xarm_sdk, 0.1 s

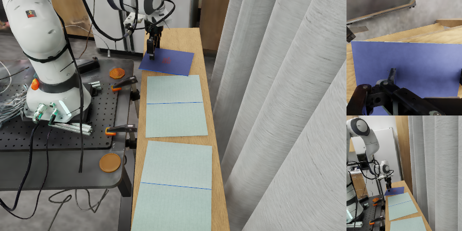R 288 293 25, -3 -10 -99, 23 97 -11, 87. Camera 340 -615 748, 2 62 -79, 100 -3 0
arm.set_servo_cartesian([287.7, 292.9, 25.4, -173.9, -0.6, 166.6])
arm.set_gripper_position(845)

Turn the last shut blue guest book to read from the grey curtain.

arm.set_servo_cartesian([290.0, 286.3, 27.2, -174.7, 0.0, 170.7])
arm.set_gripper_position(843)
